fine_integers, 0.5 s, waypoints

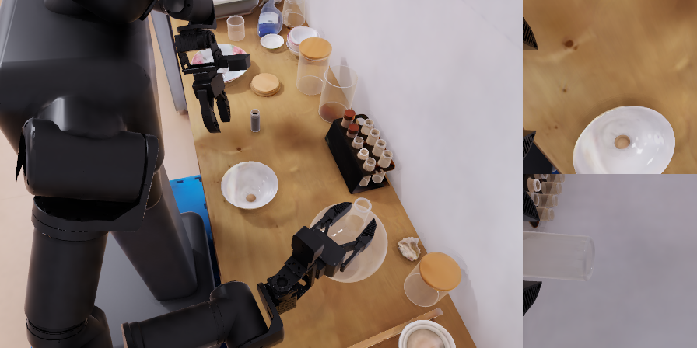R 431 -198 211, 85 53 0, 53 -85 6, 52. L 197 198 115, 12 -44 -89, -48 -81 34, 68. Camera 141 -545 935, 13 56 -82, 97 -22 0
43125,-19787,21085,-19074,-6106,-19496,5210,19702,19827,11494,26300,-6427,3109,6760

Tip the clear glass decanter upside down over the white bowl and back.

43111,-19908,21178,-19077,-6108,-19514,7806,19703,19818,11493,26300,-6443,3103,6710
